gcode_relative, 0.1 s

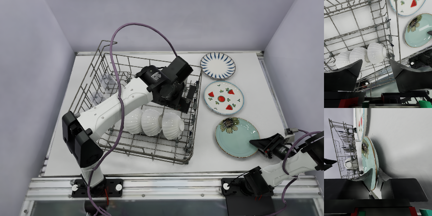R 187 -377 21, 77 50 -39, -15 -46 -88, 21. L 270 -4 216, 39 -28 -88, -42 -90 10, 88. Camera -111 44 856, 50 0 -87, -1 -100 0

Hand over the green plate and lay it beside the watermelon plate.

T1 G91 G1 X0.4 Y-0.9 Z-0.8 A-1.7 B0.0 C0.0 S26.2
T2 G91 G1 X-1.2 Y-1.9 Z-4.1 A-0.1 B2.6 C2.6 S88.3
